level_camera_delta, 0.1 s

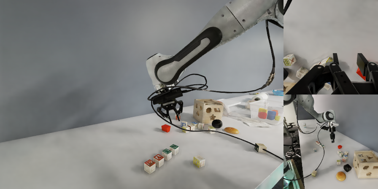R 175 268 689, 37 93 6, -92 35 16, 38. Camera 372, 0 19 98, 100 -1 0

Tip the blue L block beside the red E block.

R545498562533520507501
